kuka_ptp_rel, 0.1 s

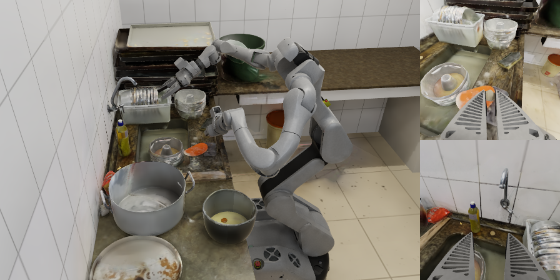R joints -60 -65 27 -126 88 -58 -17, 592 -313 272, 82 23 -53, 27 -96 0, 70. L joints 10 49 57 -141 -70 59 11, 361 -127 127, 23 -70 -67, -95 -31 -1, 19. Camera 517 1574 1254, -8 -82 -56, -100 10 0

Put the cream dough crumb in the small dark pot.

R: GRIP(69.7)
L: PTP_REL {A1 1.63, A2 3.24, A3 -1.89, A4 -2.30, A5 -1.54, A6 -1.20, A7 1.43}
L: GRIP(15.0)
